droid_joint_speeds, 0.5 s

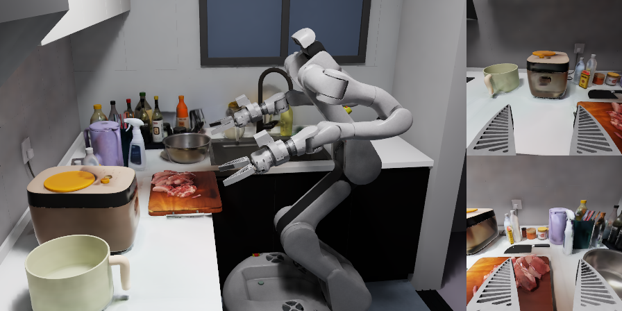R joints -125 4 12 -168 9 -24 6, 362 -267 244, 94 0 -35, -1 -100 -2, 119. L joints 125 -4 -14 -168 -10 24 -6, 360 284 236, 93 3 -36, 3 -100 0, 119. Base. Camera 494 1771 855, -10 -93 -34, -99 11 0

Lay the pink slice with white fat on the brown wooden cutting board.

[0.00, 0.00, 0.00, 0.00, 0.00, 0.00, 0.00, 0.01, 0.00, 0.00, 0.00, 0.00, 0.00, 0.00, 0.00, 0.01, 0.038, 0.000, 0.000]
